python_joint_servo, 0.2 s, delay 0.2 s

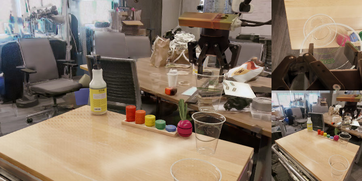R joints -9 38 -7 -68 5 105 -15, 712 -173 222, 0 0 -100, 0 100 0, 56. Camera 28 -418 384, 78 57 -27, 59 -81 0
arm.servo_j([-0.164, 0.661, -0.117, -1.179, 0.085, 1.825, -0.260])
arm.gripper.move(0.056)

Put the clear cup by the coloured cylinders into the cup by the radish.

arm.servo_j([-0.164, 0.675, -0.120, -1.218, 0.089, 1.875, -0.269])
